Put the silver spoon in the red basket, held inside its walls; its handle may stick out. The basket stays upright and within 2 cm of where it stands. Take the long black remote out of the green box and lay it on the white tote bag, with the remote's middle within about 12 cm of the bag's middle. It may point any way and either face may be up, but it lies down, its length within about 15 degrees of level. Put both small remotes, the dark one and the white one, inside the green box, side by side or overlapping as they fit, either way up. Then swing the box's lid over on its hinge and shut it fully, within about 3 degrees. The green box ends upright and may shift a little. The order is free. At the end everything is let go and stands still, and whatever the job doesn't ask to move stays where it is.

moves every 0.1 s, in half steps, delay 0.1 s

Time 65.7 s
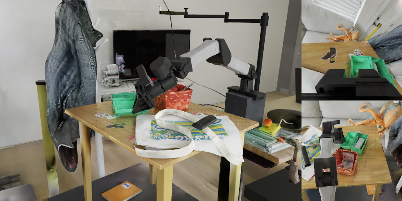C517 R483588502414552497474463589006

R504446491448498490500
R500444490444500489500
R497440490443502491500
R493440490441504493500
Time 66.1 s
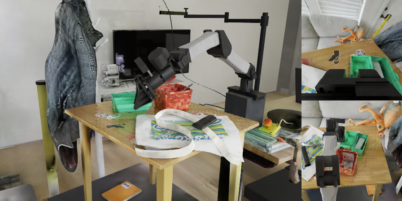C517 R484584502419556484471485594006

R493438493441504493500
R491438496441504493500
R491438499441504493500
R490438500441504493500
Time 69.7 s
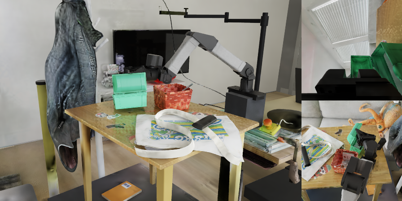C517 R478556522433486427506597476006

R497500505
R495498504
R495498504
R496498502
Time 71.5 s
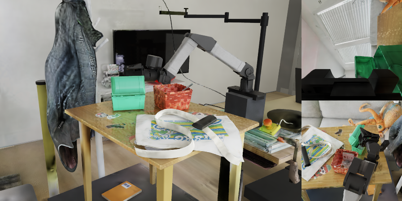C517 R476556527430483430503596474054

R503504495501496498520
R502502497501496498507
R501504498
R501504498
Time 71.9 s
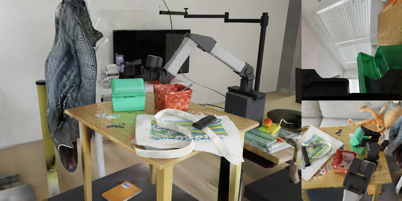C517 R477556527432483429503597474074

R500506500
R500508497508500499500
R501508496513502499500
R504510491527502504500
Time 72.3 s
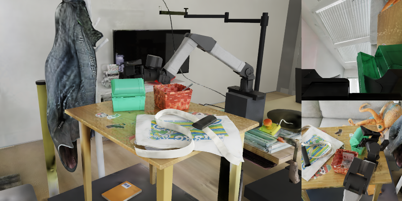C517 R477557526432485428504597476074

R508504489539502511500
R512498487550502513500
R516490484554502517500
R517488483556500518500
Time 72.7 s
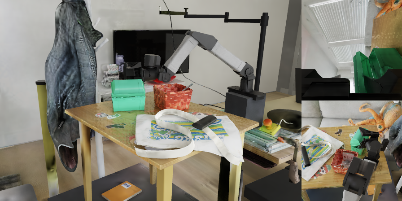C517 R477561526431496427501600494074

R516492484558500519500
R516500484559500517500
R516502482560502516500
R511498481560502519500
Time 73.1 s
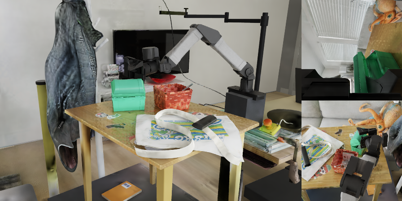C517 R478562525432509427495598517074

R507490483559502520500
R505484489560502523500
R505482493560502523500
R504482498560502523500
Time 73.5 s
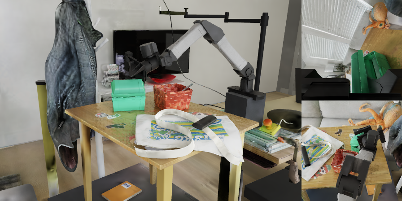C517 R479566522431526432488588546074

R503482500560502523500
R503482507558504522500
R503480512558504522500
R501474523550504519500
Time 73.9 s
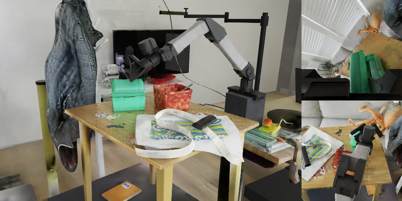C517 R479570521430539440483572567074

R497468535544502517500
R491458555539502518500
R487450570536502518500
R494440577536502518500
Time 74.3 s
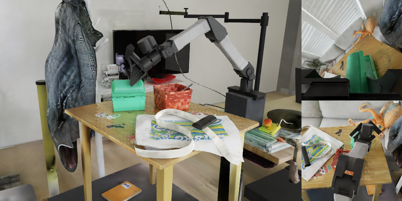C517 R479572525429547447479558579074

R498430585536502518500
R526414570542502520500
R552402552548500522500
R571404531551500522500
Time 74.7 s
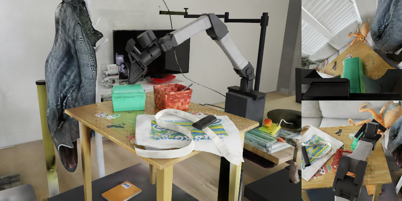C517 R479565537425550457478542588074

R581416511550498519500
R568446502543498511500
R553474508535502506500
R535494520526504501500
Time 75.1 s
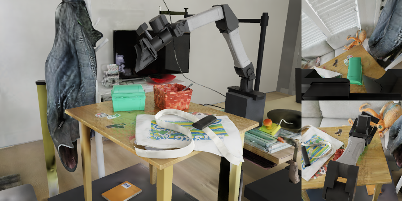C517 R487553534422550462472525592074

R527502524518504498500
R520494524513504499500
R516484519510502503500
R516482516508502503500
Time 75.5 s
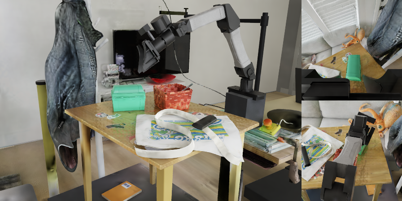C517 R489555535422553467473519594074

R514480515507502505500
R512480511505502503500
R507482505
R503492502
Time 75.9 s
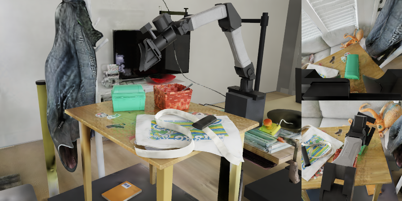C517 R491553537421553469474516595074

hold
R501506498
R501506498
R501504498
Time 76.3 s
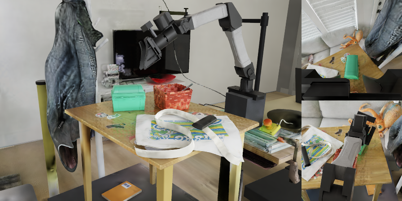C517 R491552537421553469474516595074

R500504500
hold
hold
hold
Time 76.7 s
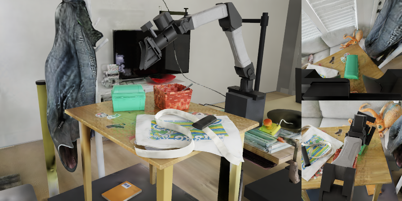C517 R491553537421553469474516595074

hold
hold
hold
hold
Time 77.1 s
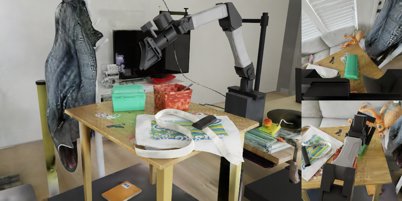C517 R491553537421553469474516595074

hold
hold
hold
hold
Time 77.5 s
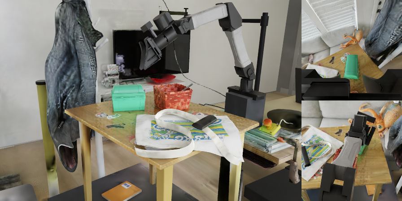C517 R491553537421553469474516595074

done
